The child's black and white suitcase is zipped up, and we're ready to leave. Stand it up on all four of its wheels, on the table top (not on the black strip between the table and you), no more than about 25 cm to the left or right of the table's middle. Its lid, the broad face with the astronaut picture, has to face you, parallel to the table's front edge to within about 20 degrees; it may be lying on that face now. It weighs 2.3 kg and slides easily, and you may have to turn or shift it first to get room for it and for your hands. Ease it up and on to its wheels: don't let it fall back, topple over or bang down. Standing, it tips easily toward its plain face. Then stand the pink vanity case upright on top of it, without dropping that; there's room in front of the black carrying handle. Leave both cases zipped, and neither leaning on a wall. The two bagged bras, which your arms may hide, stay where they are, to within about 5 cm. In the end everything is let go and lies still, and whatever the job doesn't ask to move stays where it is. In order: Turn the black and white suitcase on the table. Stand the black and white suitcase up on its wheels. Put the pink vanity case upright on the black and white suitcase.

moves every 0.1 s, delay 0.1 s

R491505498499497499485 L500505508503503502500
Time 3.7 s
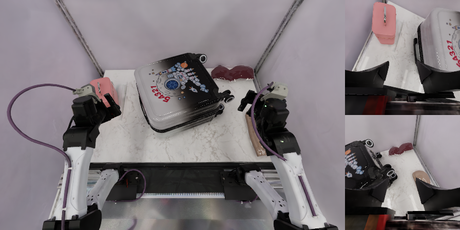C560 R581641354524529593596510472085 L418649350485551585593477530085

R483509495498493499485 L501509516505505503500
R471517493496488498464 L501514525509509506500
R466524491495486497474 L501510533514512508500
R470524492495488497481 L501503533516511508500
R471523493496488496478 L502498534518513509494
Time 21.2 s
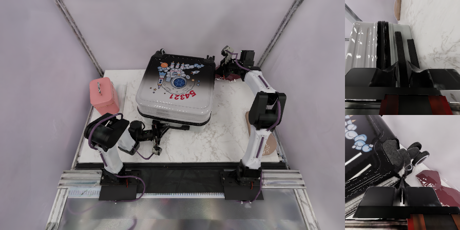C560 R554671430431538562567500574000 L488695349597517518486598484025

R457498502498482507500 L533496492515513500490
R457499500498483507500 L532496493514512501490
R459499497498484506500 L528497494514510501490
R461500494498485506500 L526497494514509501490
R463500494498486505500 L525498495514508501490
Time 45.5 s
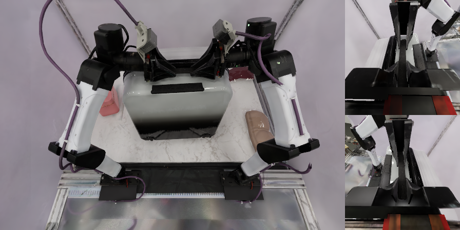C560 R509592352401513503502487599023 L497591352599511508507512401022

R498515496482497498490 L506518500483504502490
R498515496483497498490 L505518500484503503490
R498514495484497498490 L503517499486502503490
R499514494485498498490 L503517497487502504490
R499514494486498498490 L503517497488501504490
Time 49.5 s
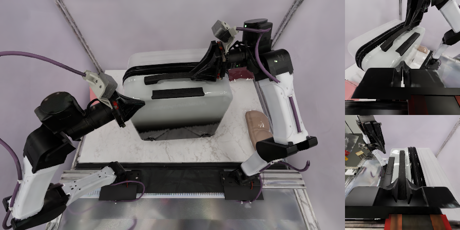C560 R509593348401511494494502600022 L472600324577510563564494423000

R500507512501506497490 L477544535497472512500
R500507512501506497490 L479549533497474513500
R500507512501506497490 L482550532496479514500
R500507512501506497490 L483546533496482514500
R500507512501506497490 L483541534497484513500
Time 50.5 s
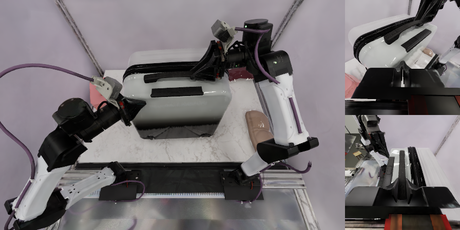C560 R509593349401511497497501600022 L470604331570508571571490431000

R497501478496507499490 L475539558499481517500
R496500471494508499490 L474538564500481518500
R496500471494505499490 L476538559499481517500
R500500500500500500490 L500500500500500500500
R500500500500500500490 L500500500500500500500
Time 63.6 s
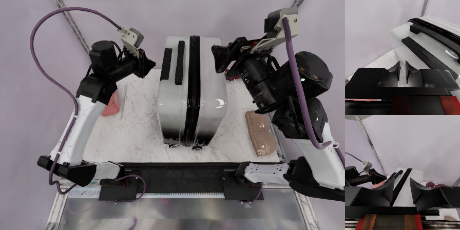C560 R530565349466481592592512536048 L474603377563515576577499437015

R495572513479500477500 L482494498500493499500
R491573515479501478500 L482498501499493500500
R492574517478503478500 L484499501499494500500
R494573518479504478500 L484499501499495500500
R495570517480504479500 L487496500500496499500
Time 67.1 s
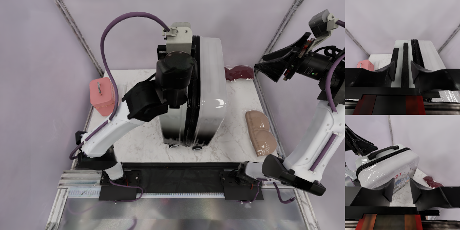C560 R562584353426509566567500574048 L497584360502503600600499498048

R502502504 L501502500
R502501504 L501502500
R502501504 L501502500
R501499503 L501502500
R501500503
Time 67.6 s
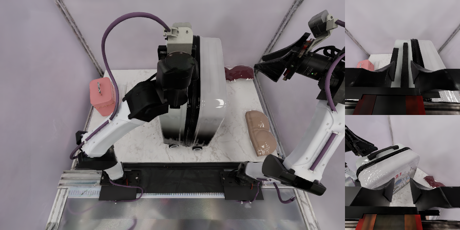C560 R563584353426509566567502574048 L497584360502503600600499498048

R501500502
hold
hold
hold
hold
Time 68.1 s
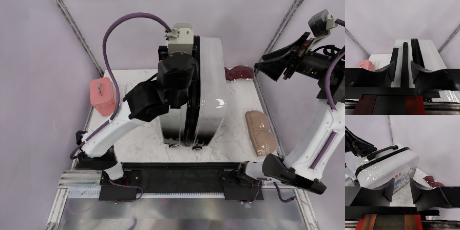C560 R563584354426509566567502574048 L497585360502504600600500498048

hold
L503505499499501500500
L506509499498502500500
L507511499497503500500
L505510499497503500500
L503511499497502499500
L503513499498502499500
L501511499
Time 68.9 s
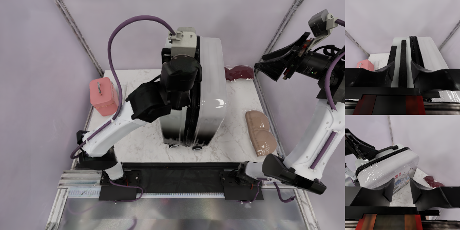C560 R563584354426508566567502574048 L499589360504506600600503496048

L498506498499502497500
L494496497500502493500
L492493496500501493500
L492492497501501493460
L493492498501500494460
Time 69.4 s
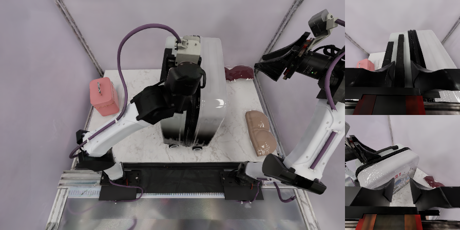C560 R563584354426508566567502574048 L501594360505509599600506494038

L493491498501500494463
L500492498500502494479
L500492498500502494479
L500492498501502494479
L500492498501502494490
L500492498500502494490
L500492498501502494490
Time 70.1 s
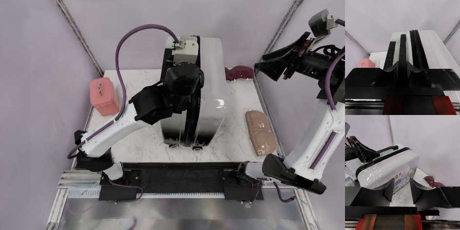C560 R563584354426508566567502574048 L499594360504509600600506496022

L500492498501502495490
L499492498501501495490
L499493498501501496490
L499493498501500496490
L499493498501500496490
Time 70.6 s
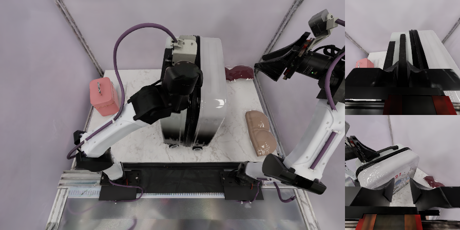C560 R563584354426509566567502574048 L499594360505509599600504494022

L499493498501500497490
L498488498502503495490
L496484499503506493490
L494477498504510491490
L493470498506514489490
L495468498507518489490
L496465499509520489490
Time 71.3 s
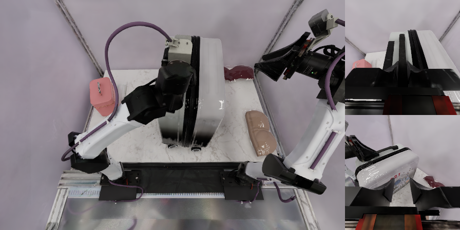C560 R563584354426509566567502574048 L498594360512510599599501488022

L497463499510521490490
L498461500511523490490
L500459500512524490490
L501458500513526490490
L502457498514526490490
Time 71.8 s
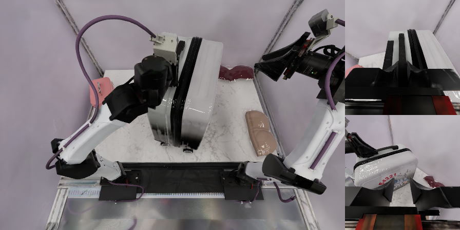C560 R563584354426509566567502574048 L493594362529512595596499471022

L504455496515528490490
L506454494516528491490
L507454492517529491490
L509454490518530491490
L509453487519531492490
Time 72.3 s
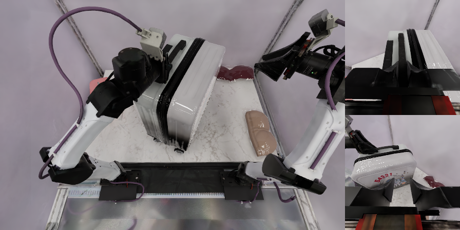C560 R563584354426509566567502574048 L489594365547513587588497453023

L511454484519532492490
L512455483520532493490
L512456480520533494490
L512457478520534494490
L511458476520534495490
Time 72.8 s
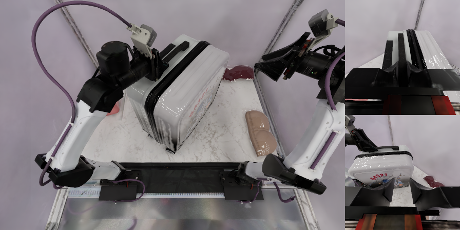C560 R563584354426509566567502574048 L487594366564512576577495436023

L511460475520534495490
L511461475520534496490
L511463476520534496490
L511464478520534497490
L511466480520534497490
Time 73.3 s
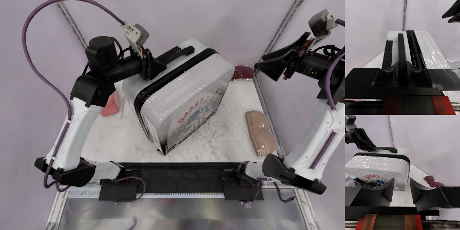C560 R563584354426509566567502574048 L486594363581512558559492420023

L511468480520534497490
L510469479520534497490
L508471477520534497490
L508472476520535497490
L506473474519534496490
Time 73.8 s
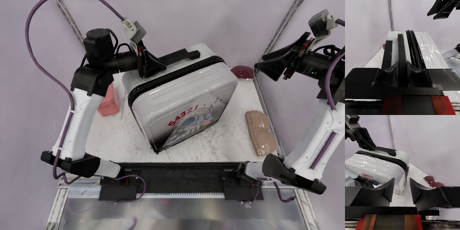C560 R563584354426509566567502574048 L487594363592511538539490408023

L505474473519534496490
L504478475517533496490
L503482477516532496490
L502482479515527495490
L501485480514523495490
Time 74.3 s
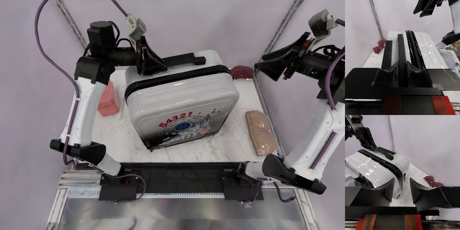C560 R563584354426509566567502574048 L489594361598510516517489402023

L500487482513520495490
L500490485512519496490
L500492488511519496490
L499493489510518496490
L499493488510516495490
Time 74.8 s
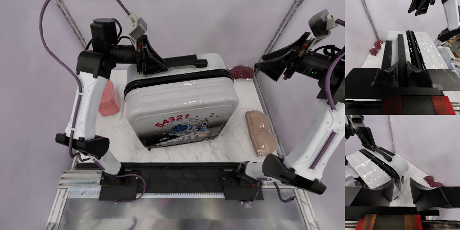C560 R563584354426509566567502574048 L490594361599511507508489401023

L499493486509515495490
L499493486509514495490
L499493486509514495490
L499493486509514495490
L499493486509514495490
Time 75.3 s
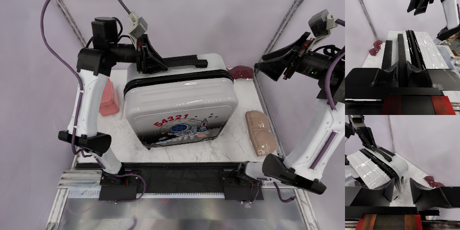C560 R563584354426509566567502574048 L490594361599511506507490401023

L500493486508513495490
L500493487508512495490
L500493489508510495490
L501493492507508495490
L501494494506506496490
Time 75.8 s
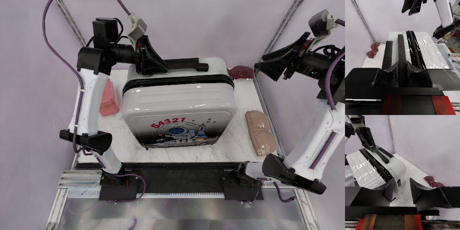C560 R563584354426509566567502574048 L490593359600510498499492400023

L500494497505504497490
L500494496505503498490
L500495497504502498490
L500495497503501499490
L500495497
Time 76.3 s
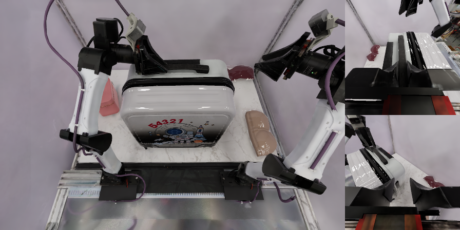C560 R563584354426509566567502574048 L490593358600507495495496400023

L500496496
L500496496
L500498497501500499528
L500500499500500499528
L493492499500497498526
L486502512487487503500
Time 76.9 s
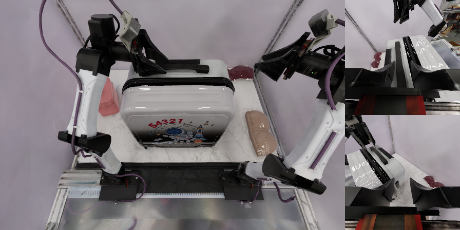C560 R563584354426509566567502574048 L490582350599500483484519403050

L477515533476476505500
L471523550468469506500
L475530555464469506500
L471528554464467504500
L466530554463466503500
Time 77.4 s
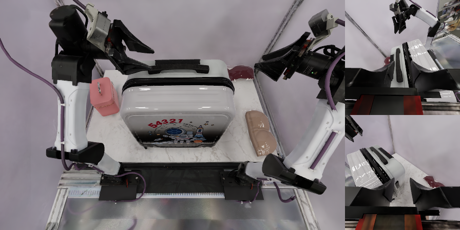C560 R563584354426509566567502574048 L480573347599498490491531405050

L464531556463464502500
L459531556463462500500
L456532555462461497500
L465535554462466497500
L472536554462469495500
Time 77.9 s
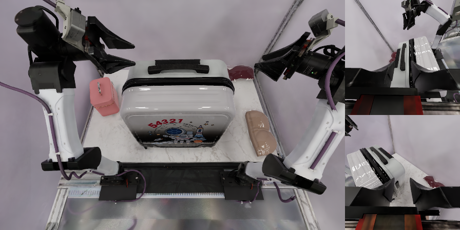C560 R563584354426509566567502574048 L466570348599497510510532406050

L467536556462467493500
L470539559461469493500
L473539559462470492500
L466537558463467490500
L469538559463469490500
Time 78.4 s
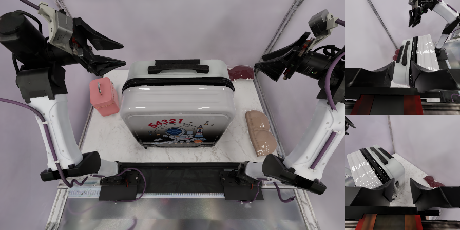C560 R563584354426509566567502574048 L461569347598497520520532407050

L470537559463469490500
L476536558464473490500
L478538559463474489500
L478539560463474489500
L479539559463475489500
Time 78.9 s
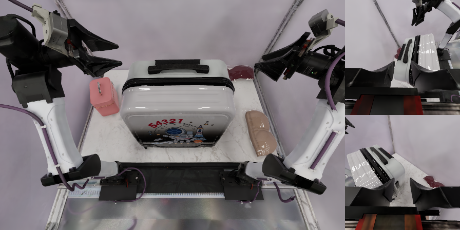C560 R563584354426509566567502574048 L458569347597497525525533409050

L479539559463475489500
L480538559463475489500
L479538558463475489500
L465538558465468488500
L452534551469462488500
L446530541475458489500
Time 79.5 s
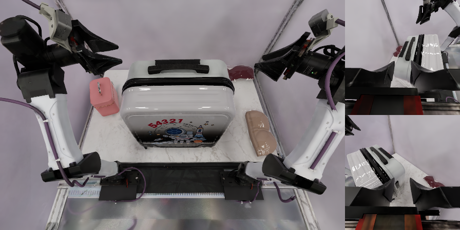C560 R563584354426509566567502574048 L453575355594497534534518408050

L449523527483458491500
L455523523488460492500
L455524527492460493500
L463519529492466494500
L459522535492466493505
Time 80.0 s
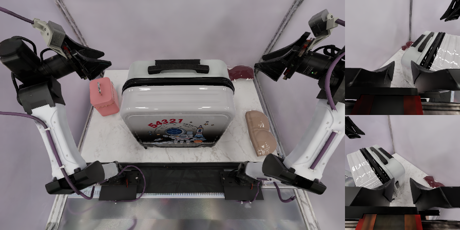C560 R563584354426509566567502574048 L438584362577496564564506423050

L455525539493465493505
L456527535492467493500
L453527534494465493500
L451524532496464493500
L455522527496466493500
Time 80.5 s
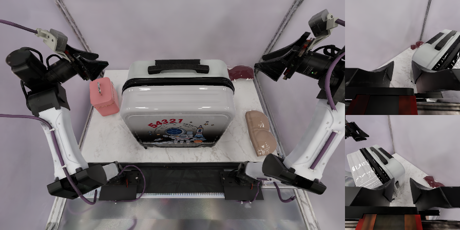C560 R563584354426509566567502574048 L430591369564495576577504436054

L451523527497465493500
L447523527498464494500
L450524524498466494500
L447526524499465494506
L445526523501464494506
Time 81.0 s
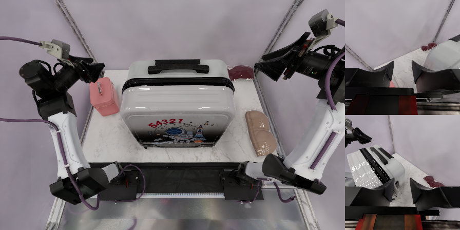C560 R563584354426508566567502574048 L420600376546493588589503454055

L447523520501466494500
L445524520502466494500
L444523520503466494500
L445526519503467494500
L445530520503467494500
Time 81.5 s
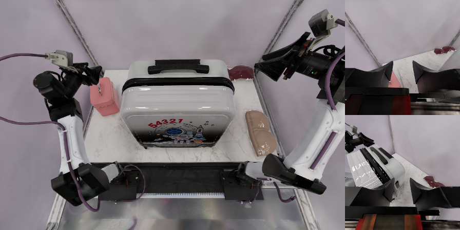C560 R563584354426508566567502574048 L408611382525487596597504475060

L446532521503468494500
L446536523503469494500
L450540523502470493500
L452541521503471494500
L456539518504472495500
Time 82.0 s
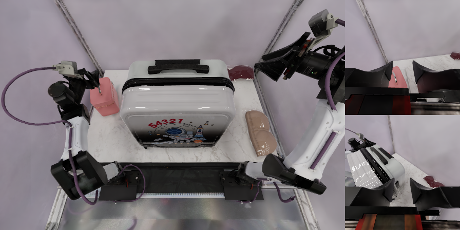C560 R563584354426508566567502574048 L398623388509483598600504492060

L460540515504473495500
L463541513504473495500
L465540511504473496500
L468539507504474496500
L469534503504475497500
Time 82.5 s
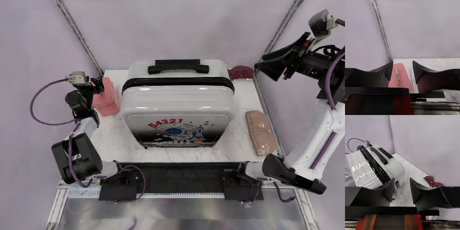C560 R563584354426508566567502574048 L392642395494479598600502506060

L471529499504476497500
L473522498503478497500
L474517498502479497500
L476516497501480497500
L477517496500481496500
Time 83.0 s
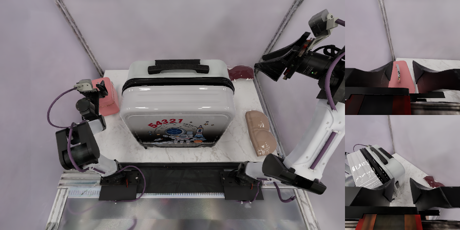C560 R563584354426508566567502574048 L391649395487473596599502514060

L478520496499482495500
L478521496498482495500
L478521497497483495500
L479521497497483495500
L479520497496483495500
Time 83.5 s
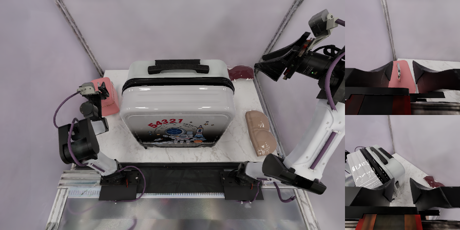C560 R563584354426508566567502574048 L391652394484470594598503517060

L479519497496484494500
L479517497496484494500
L478515498495485494500
L478516498495485494500
L479517499494485494500
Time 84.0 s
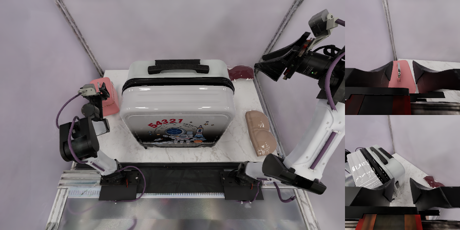C560 R563584354426508566567502574048 L391653394483468593598503519060

L479517499494485494500
L479517499494486494500
L480516498495487494500
L481512498496488495500
L484508497497490496500
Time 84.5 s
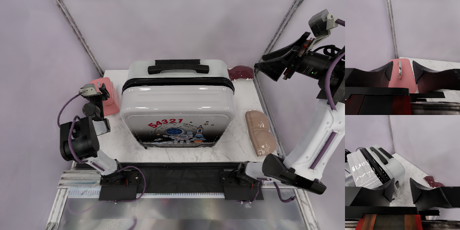C560 R563584354426508566567502574048 L389655394477472593597501524060

L488503497499492497500
L491499497500494499500
L494497498501497500500
L498495499
L500495499
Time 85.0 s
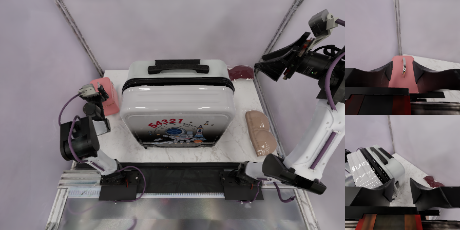C560 R563584354426508566567502574048 L385658393469476592595499532060

L501495500
L501495500
L501495500
L501495500
L500495500
L500495500
L501496500
L501496500
L501496500
L501496500
L499500509
L498504517
L495508523502499500500
L494514526
L496515522
